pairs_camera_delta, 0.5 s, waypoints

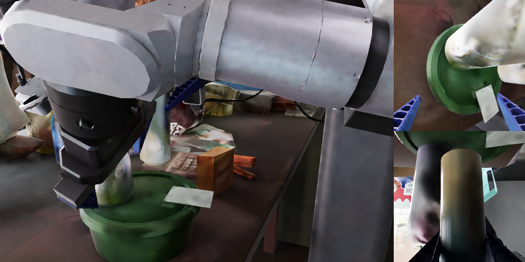R -69 -43 606, -40 77 -51, 89 17 -43, 50. L -112 59 512, -12 53 84, 49 -71 51, 97. Camera 385, 0 -95 -32

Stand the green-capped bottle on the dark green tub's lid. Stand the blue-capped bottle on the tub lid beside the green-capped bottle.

R: position x=+0 y=+47 z=+11 rotation rx=-1.1 ry=+2.2 rz=-1.4 grip=-41 | L: position x=-3 y=+66 z=+17 rotation rx=+7.0 ry=-3.3 rz=-19.9 grip=+1
